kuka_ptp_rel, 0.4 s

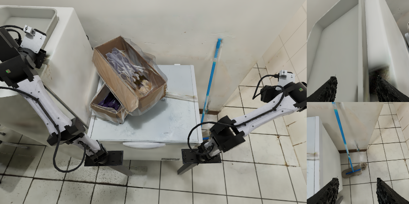R joints -68 84 102 -78 -34 -47, 209 -522 397, 68 -17 -72, -21 -98 2, 48. L joints 32 95 141 -72 9 51, 341 460 558, 83 34 -45, -5 -76 -65, 49. Camera -164 -18 1021, 48 1 -88, -2 -100 -2

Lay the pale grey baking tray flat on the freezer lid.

R: PTP_REL {A1 -2.30, A2 1.54, A3 1.46, A4 0.04, A5 -0.13, A6 -0.73}
R: GRIP(48.9)
L: PTP_REL {A1 -0.14, A2 -0.22, A3 -0.32, A4 0.16, A5 -0.20, A6 -0.25}
L: GRIP(49.2)
